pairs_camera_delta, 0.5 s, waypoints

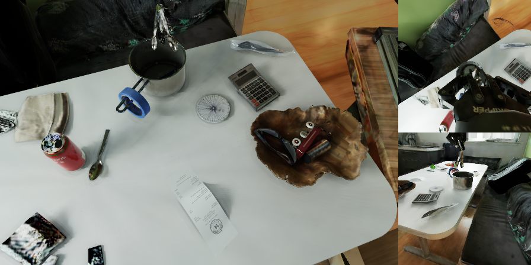R -78 -321 617, -9 4 100, 95 31 7, 28. Camera 680, -1 -46 -89

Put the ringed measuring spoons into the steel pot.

position x=-31 y=-2 z=+8 rotation rx=+1.2 ry=-0.7 rz=-2.8 grip=-28
